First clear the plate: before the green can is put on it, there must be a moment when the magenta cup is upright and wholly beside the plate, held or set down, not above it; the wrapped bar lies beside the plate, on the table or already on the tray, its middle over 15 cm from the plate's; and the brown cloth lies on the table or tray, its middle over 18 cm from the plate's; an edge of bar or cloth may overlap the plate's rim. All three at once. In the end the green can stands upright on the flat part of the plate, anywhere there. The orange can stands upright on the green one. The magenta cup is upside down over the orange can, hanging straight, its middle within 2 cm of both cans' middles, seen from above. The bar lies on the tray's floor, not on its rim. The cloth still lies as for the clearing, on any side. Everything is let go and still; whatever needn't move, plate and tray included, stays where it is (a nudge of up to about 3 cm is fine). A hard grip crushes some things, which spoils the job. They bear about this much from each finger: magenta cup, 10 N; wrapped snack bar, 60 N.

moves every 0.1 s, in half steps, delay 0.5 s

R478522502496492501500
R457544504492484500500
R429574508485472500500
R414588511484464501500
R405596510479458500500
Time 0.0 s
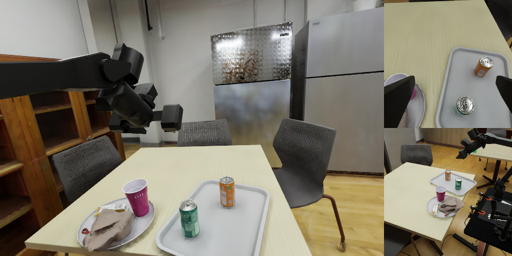C514 R468536376524563574595499470087

R405596510477458501500
R403594510477458499500
R403594510477458499500
R405598510478460496500
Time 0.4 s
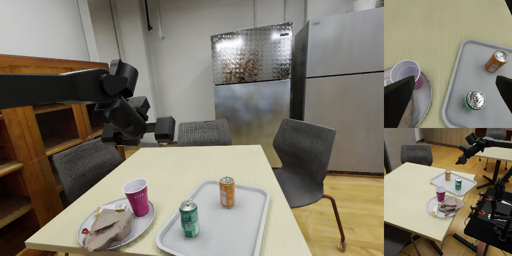C514 R456549377511570570599498487087

R409598510478460496500
R415596509480464496500
R419594509484468496500
R439572506489476497500
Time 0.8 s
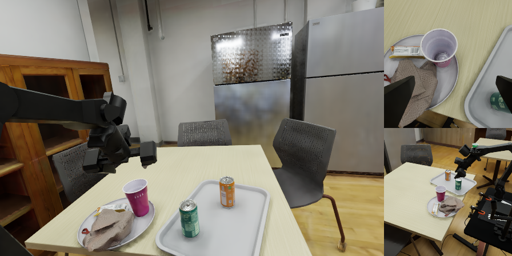C514 R439566379494579560599498512087

R459548504493484498500
R484520503498494499500
R494504502
hold
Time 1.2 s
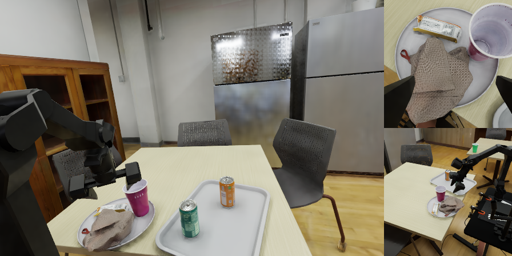C514 R419588381482588543591499541087

hold
R504530501
R508560498501502502500
R507580496
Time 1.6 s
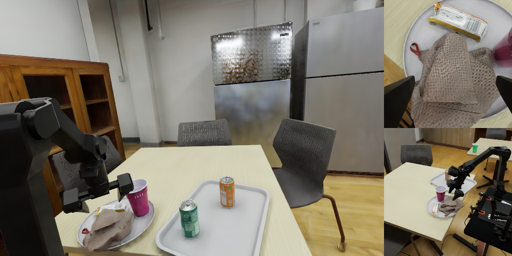C514 R414594381479590539588500547087

R504580499
R502566499
R502552499
R500528500500500500460
R500516494498500499460
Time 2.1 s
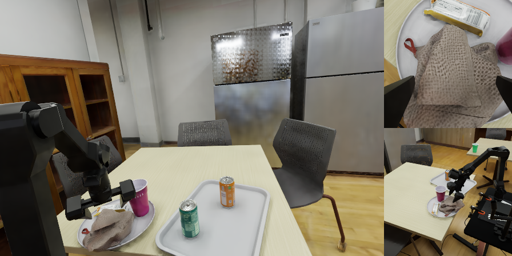C514 R415602381479590539589500546087

R504510493497502497460
R503510491495500497460
R506516486493500496467
R504514486493500498485
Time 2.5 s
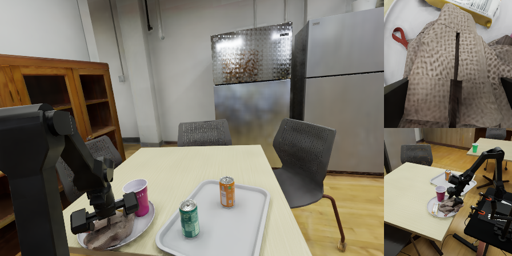C514 R415612382478588542589500546080

R502514487496500499489
R502514487493500498489
R505514488493500498489
R502516487
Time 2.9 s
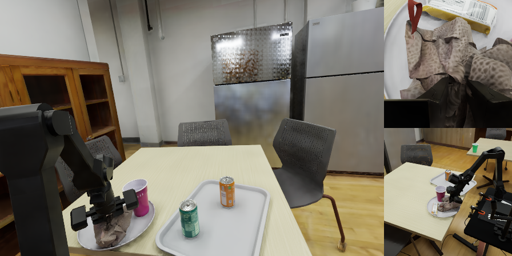C514 R414610384477586545589499546014

R502516487
R502516487
R502514487
R502514487
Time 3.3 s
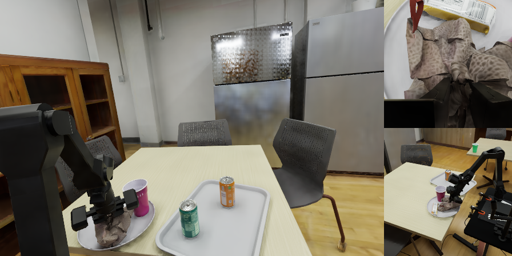C514 R415610384478587545589499546012

R502514487
R502516487
R502516487
R502516487
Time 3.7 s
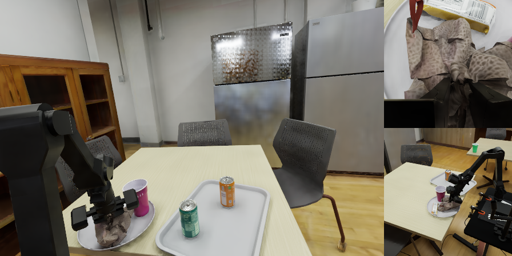C514 R415610384478587545589499546012

R502514487
R502514487
R502516487
R502516487
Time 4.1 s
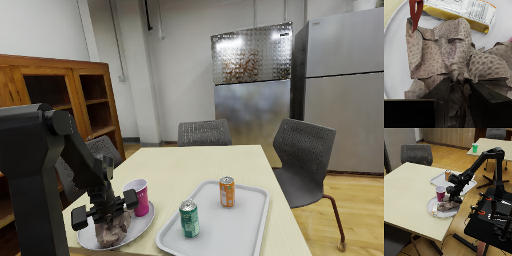C514 R415610384478587545589499546012

R502516487
R502514487
R502514487
R502516487
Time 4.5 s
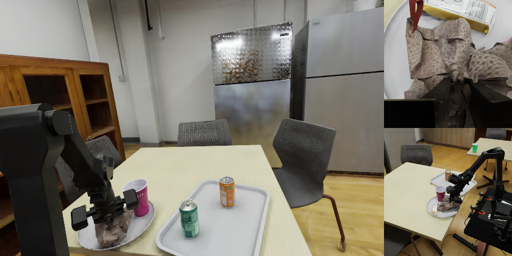C514 R415610384478587545589499546012

R502516487
R502516487
R502514487
R502514487
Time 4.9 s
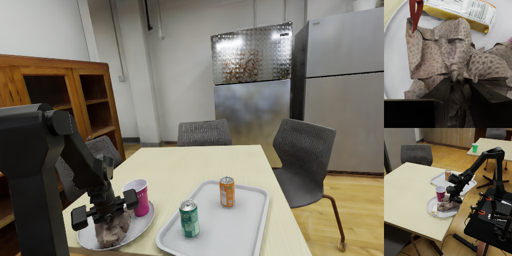C514 R415610384478587545589499546012

R502516487
R502516487
R502516487
R502514487
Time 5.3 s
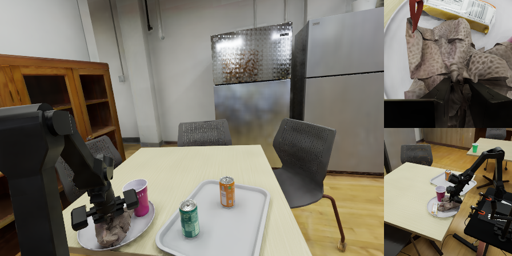C514 R415610384478587545589499546012

R502514487
R502516487
R502516487
R502516487
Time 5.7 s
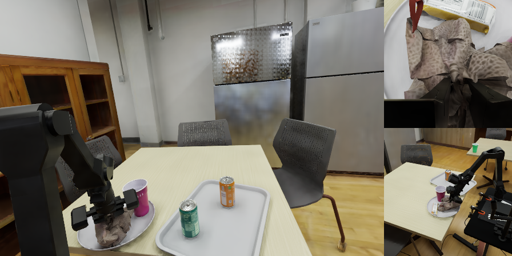C514 R415610384478587545589499546011

R502514487
R502514487
R502516487
R502516487
R502516487
R502514487
R502514487
R502516487
R502516487
R502516487
R502514487
R502514487
R500484487
R498454488
R494416479495496497490
R487382479502494499493
R482366476506494500493
R483370470506494500493
R471370479506490498493
R464372492506490498493
R446402535508490500493
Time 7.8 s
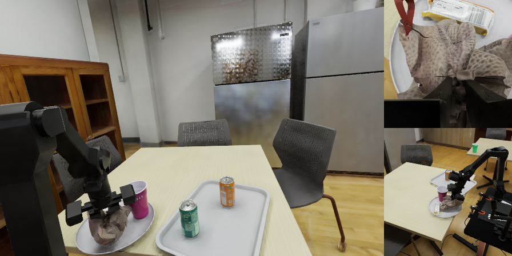C514 R414600380479590539588500547008

R430434573509490502493
R423478600508494500493
R428502607508496500493
R433526612506498500493
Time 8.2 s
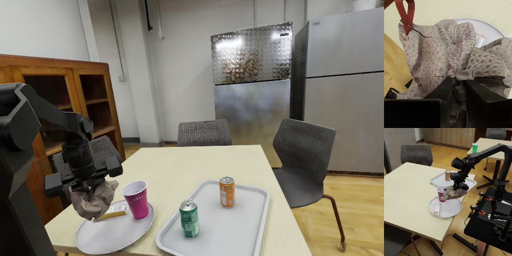C514 R409574376477588541585498552008

R438534613507500502493
R438550606509500502493
R440560601508500500493
R446578591506500500493
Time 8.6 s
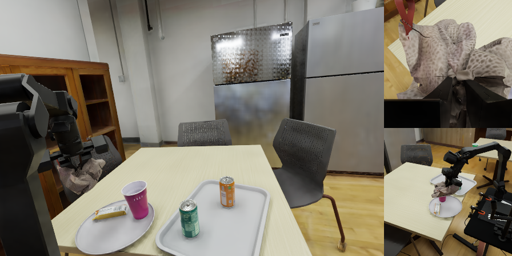C514 R396564391475586544582495557008

R453588581506500500493
R461606566506500500493
R470616553506500500493
R479602533
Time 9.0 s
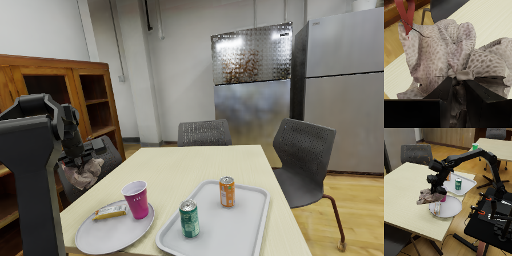C514 R383573412474584548582493557008

R487584520
R493554511
R498536507
R499514502
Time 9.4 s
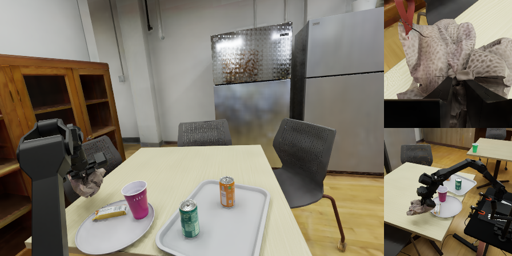C514 R374593427474582551582490557008

R500504500
R500502500500500500540
R500500500500500500540
R500500500500500500535
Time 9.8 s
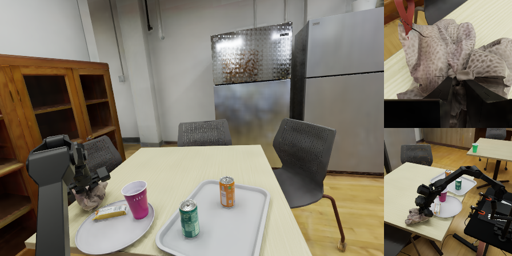C514 R372609430474581552582490557008

R500500500500500500513
hold
hold
hold
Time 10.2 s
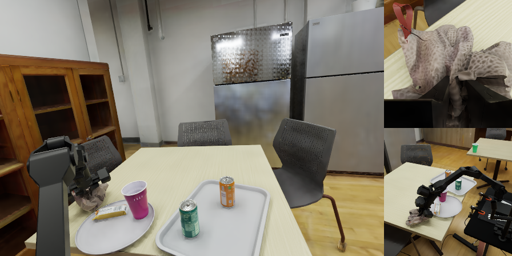C514 R372609431474581552582490557024

hold
hold
hold
hold
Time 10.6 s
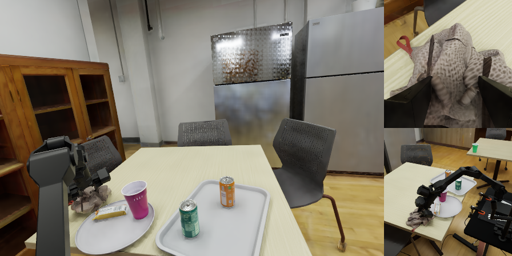C514 R372609431474581552582490557048

hold
R503472495
R505444490
R508404485505502503508
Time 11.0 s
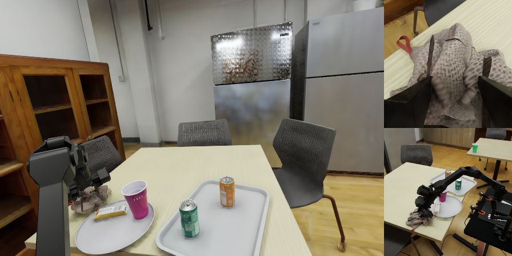C514 R372609431474581552582490557048

R510380485511502507508
R537394462515506510512
R564418441515508510507
R587448426517512509512
R591464421518514511507
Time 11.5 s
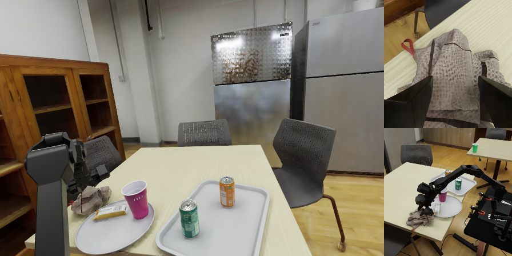C514 R373602429474581552582490557049

R597478419520516513512
R596482417520516513508
R598488416522518512513
R599494418522520510507
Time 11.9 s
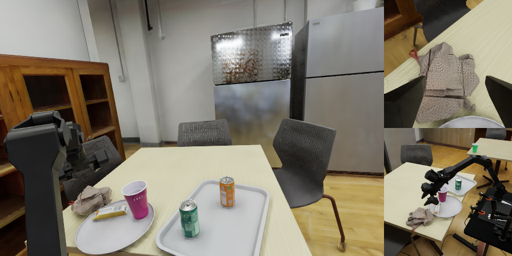C514 R381583421472574561585489552065

R601508424522522510505
R604522427522524510500
R595550442521524508500
R589574457521524506500
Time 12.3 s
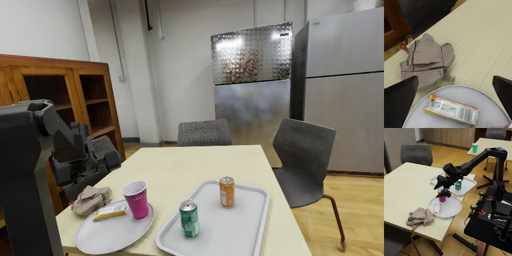C514 R401577404474562574591490541081

R568592482519520507500
R550600500516516506500
R528576508513508502500
R515552508509504502500
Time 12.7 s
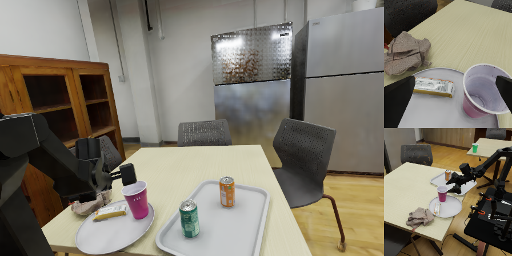C514 R421580389483548586597492524087

R504522507
R499506504
hold
hold
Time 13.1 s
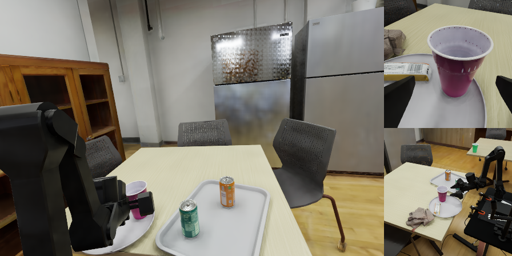C514 R433597386493536593599493510087

hold
hold
R499506525502500501500
R498512549507502504500
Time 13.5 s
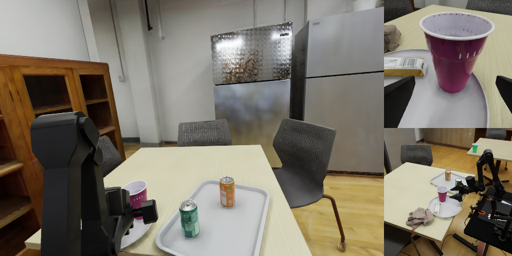C514 R434602387493534594599494509087

R495514566510502505500
R495516568512502505500
R497514559507500502500
R498510549
R498506528
R500502508
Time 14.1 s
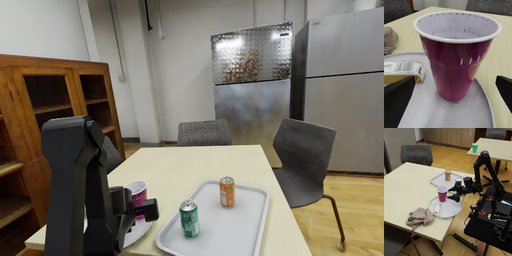C514 R434604393493531595599495509087

hold
hold
hold
hold
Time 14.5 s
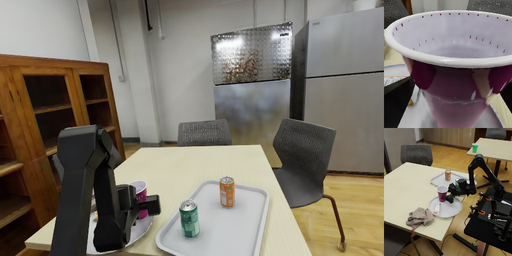C514 R433607404493527596600496508087

R500500500500500500490
R500502500500500500490
R500502500500500500493
R500500500502500499495
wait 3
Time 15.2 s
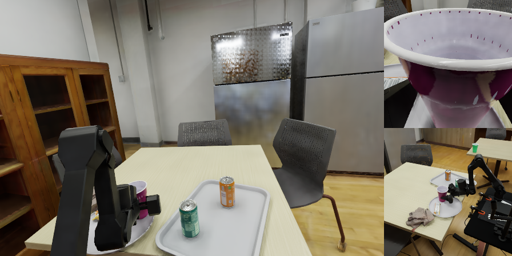C514 R433607404493527596600496508076

hold
R504472513500502500500
R509446524
R526446565499508502500
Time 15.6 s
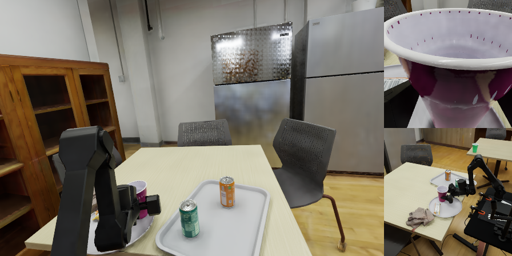C514 R433607404493527596600496508072

R540460601499512504500
R547482622499512504500
R547500624498512507500
R537530597497510505500
R528546573499506502500
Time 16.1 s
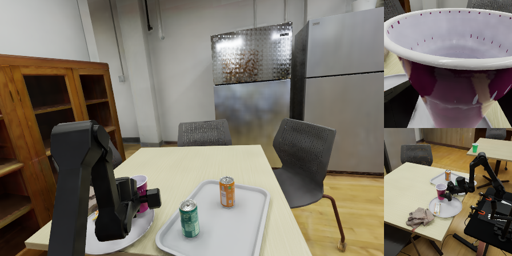C514 R435601408495527596600496507072

R514546540
R505532517
R501516504
R501504502
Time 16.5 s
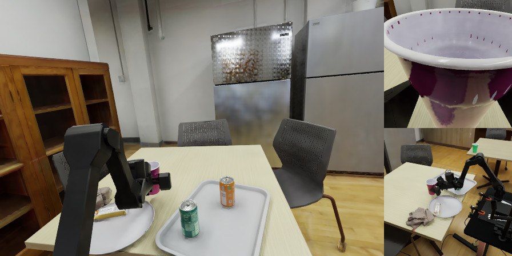C514 R443600431502528596600500498072

R500498500502500499515
R500498500502500499515
R499502498500500500509
hold
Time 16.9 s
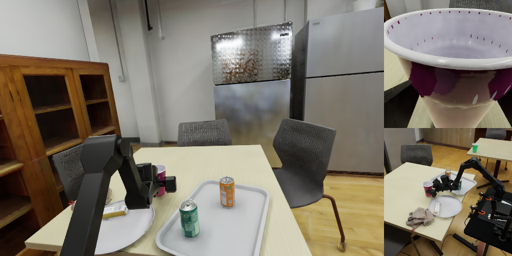C514 R446608438504529596600501496072

hold
hold
hold
R500492471
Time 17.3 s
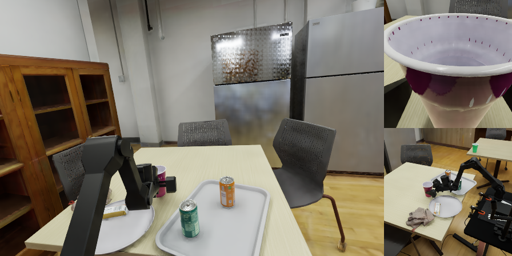C514 R446608438503528596600501496088

R497484440
R496482418480488481500
R496480409461476461500
R484484419452462452500
R471494429452454452500
R459496447456446457500
